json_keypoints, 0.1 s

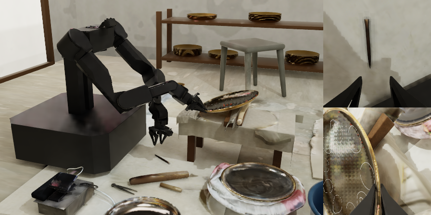R 602 56 305, 81 17 -55, -35 -62 -71, 8. L 354 12 100, -6 -9 -99, -53 -84 10, 44. Camera 985 -1669 963, -32 88 -34, 94 34 0
{"right": {"points": [504.1, 35.4, 371.7, 606.8, 64.8, 315.2, 597.0, 47.4, 295.4]}, "left": {"points": [360.2, 22.8, 219.8, 336.7, -15.0, 103.8, 370.4, 39.2, 97.1]}}

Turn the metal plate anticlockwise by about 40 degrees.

{"right": {"points": [503.0, 34.6, 370.0, 604.3, 61.3, 310.6, 597.3, 48.9, 296.6]}, "left": {"points": [361.1, 25.6, 220.6, 337.5, -13.3, 104.9, 371.5, 41.8, 97.8]}}
